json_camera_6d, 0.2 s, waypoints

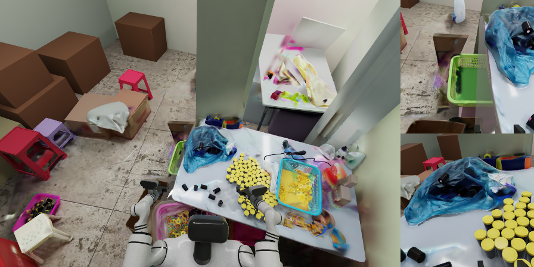R 264 347 1253, -32 -19 93, 95 -10 30, 50. L -240 341 1284, 19 -10 98, 98 9 -19, 50. Camera 1328, 3 -63 -78
{"right": {"position": [0.264, 0.347, 1.253], "rotation": [-0.034, -0.977, -0.212, 0.948, -0.099, 0.303], "gripper": 0.050}, "left": {"position": [-0.240, 0.341, 1.284], "rotation": [0.072, -0.990, -0.120, 0.978, 0.094, -0.185], "gripper": 0.050}}

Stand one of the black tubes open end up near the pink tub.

{"right": {"position": [0.232, 0.344, 1.248], "rotation": [-0.015, -0.985, -0.170, 0.927, -0.077, 0.367], "gripper": 0.050}, "left": {"position": [-0.210, 0.341, 1.285], "rotation": [0.023, -0.998, -0.063, 0.983, 0.034, -0.179], "gripper": 0.050}}
